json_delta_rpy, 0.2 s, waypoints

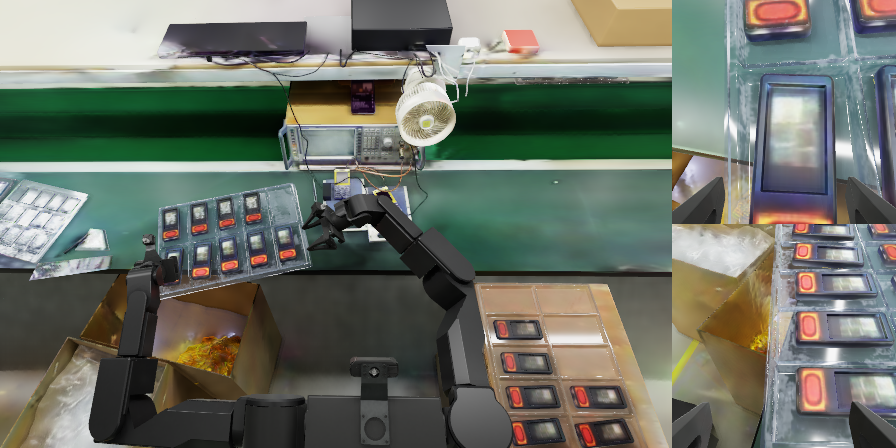R 489 164 894, -23 85 -48, 97 26 0, 70. L 439 587 813, 64 13 -76, 18 -98 -2, 62. Camera -123 48 1860, 56 3 -83, 2 -100 -3

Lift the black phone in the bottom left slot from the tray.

{"left": {"position": {"x": 5.9, "y": -0.3, "z": -9.3}, "rotation": {"roll": -0.9, "pitch": 0.0, "yaw": 0.5}, "grip": 0.63}}
